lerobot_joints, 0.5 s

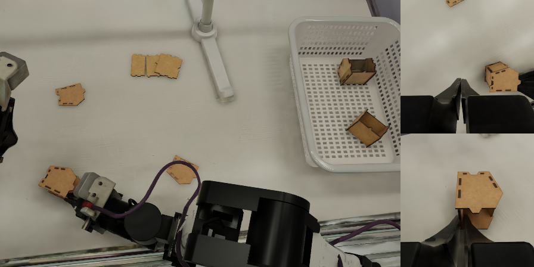R joints 75 133 47 81 8 0, 159 188 27, 40 91 -8, 92 -40 0, 6. L joints -3 59 46 -43 12 18, 244 268 133, 52 -24 -82, -41 -91 0, 0. Camera 21 5 719, 37 -9 -93, -2 -100 9
{"right_j1.pos": 74.7, "right_j2.pos": 132.6, "right_j3.pos": 47.1, "right_j4.pos": 81.1, "right_j5.pos": 8.3, "right_j6.pos": 0.3, "right_grip.pos": 7, "left_j1.pos": -3.1, "left_j2.pos": 59.2, "left_j3.pos": 45.8, "left_j4.pos": -43.1, "left_j5.pos": 12.1, "left_j6.pos": 17.7, "left_grip.pos": 0}

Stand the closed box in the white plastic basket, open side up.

{"right_j1.pos": 74.5, "right_j2.pos": 131.9, "right_j3.pos": 47.0, "right_j4.pos": 80.7, "right_j5.pos": 8.0, "right_j6.pos": 0.8, "right_grip.pos": 0, "left_j1.pos": -3.2, "left_j2.pos": 59.2, "left_j3.pos": 45.8, "left_j4.pos": -43.1, "left_j5.pos": 11.9, "left_j6.pos": 17.7, "left_grip.pos": 0}
